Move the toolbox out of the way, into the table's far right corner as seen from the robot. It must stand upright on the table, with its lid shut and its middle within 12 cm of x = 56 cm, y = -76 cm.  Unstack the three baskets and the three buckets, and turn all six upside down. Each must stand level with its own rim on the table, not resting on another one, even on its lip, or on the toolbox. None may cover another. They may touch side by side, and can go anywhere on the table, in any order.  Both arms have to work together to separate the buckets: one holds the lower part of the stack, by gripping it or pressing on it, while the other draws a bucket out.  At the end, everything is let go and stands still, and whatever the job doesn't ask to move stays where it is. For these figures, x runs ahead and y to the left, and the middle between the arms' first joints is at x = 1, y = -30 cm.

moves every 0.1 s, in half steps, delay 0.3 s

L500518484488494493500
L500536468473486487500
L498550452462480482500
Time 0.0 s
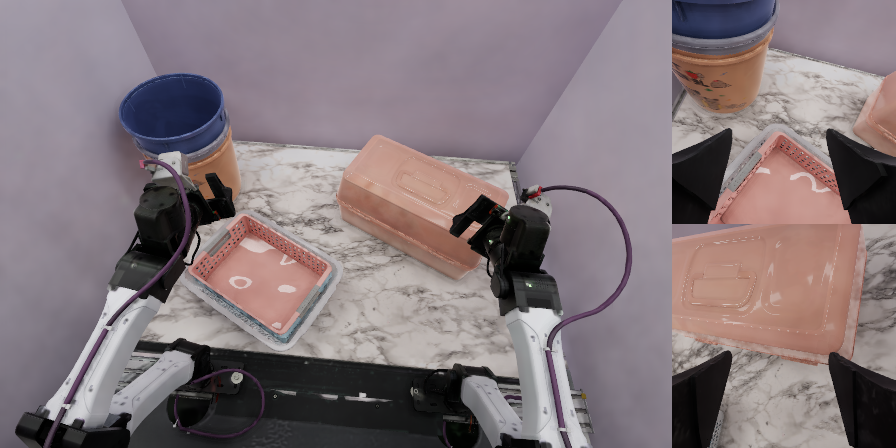C558 R580669358514545588587537467089 L434656370499523597598479505090

L494550443458474480500
L491552439456470479495
L491560437454468480495
L493564433451468481494
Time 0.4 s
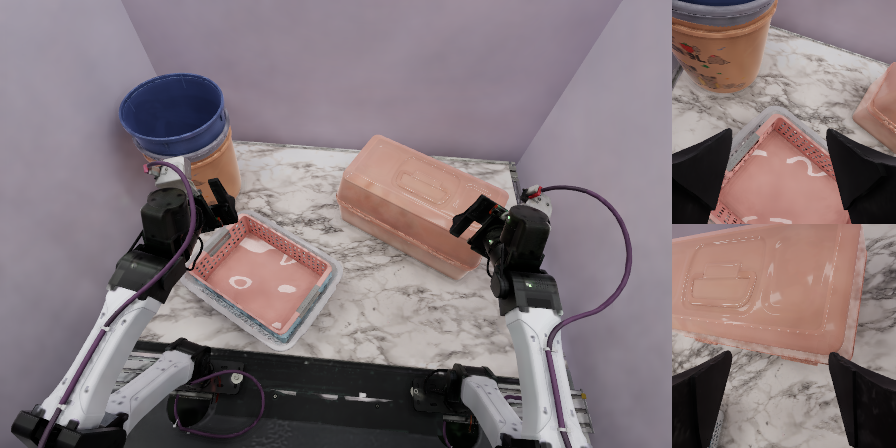C558 R580669358514545588587537467089 L435661366498534594596476511090

L491562432451466481500
L494558431451464481500
L495556430453464482500
L497554429452464484500
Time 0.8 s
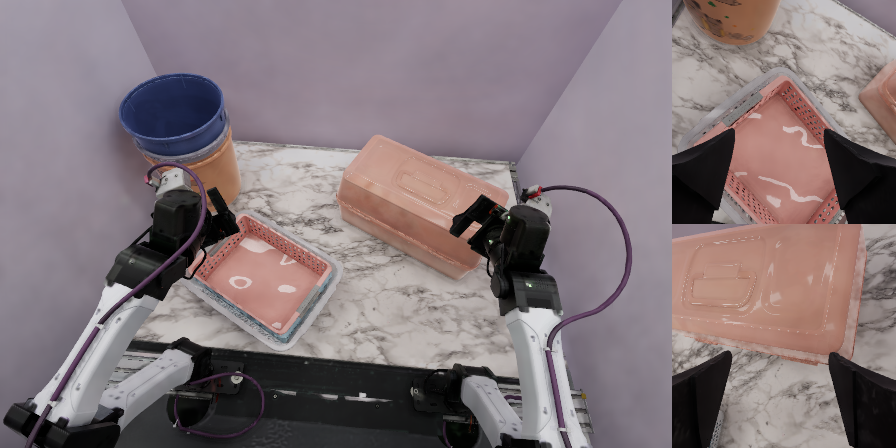C558 R580669358514545588587537467089 L435669357492554584592471528085

L497554426453464485500
L498550425453464485495
L501548422453466485495
L507544421452466484495
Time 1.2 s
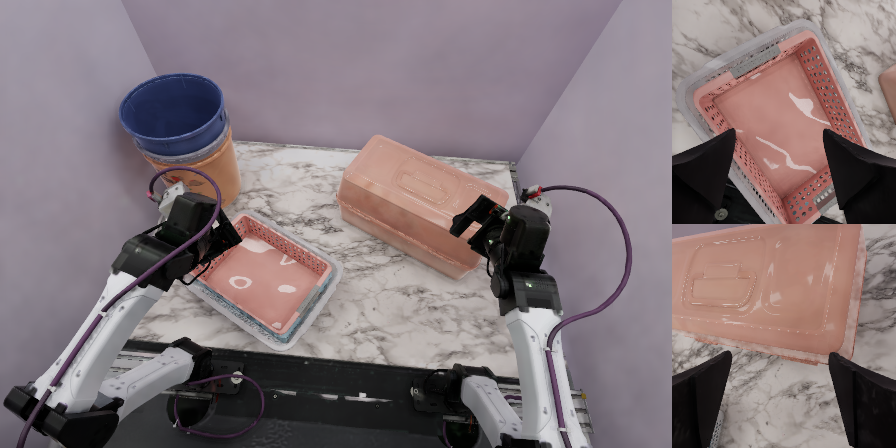C558 R580669358514545588587537467089 L436678347486575565583473549084

L514542420452468484500
L510528439463474488500
L511524442467476490500
L509520445468478491500
